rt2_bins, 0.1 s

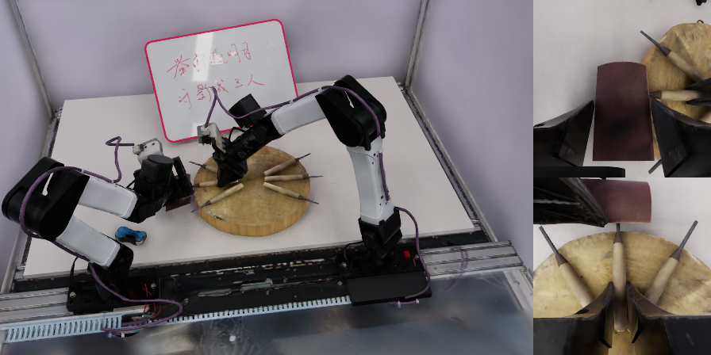R 281 49 64, -1 76 -65, 100 -1 -2, 15. L 264 161 66, 88 -17 -45, -1 -94 34, 66. Camera -739 62 1041, 72 -10 -69, -13 -99 0

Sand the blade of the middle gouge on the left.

0 128 128 128 128 128 128 255 132 126 132 125 122 126 116
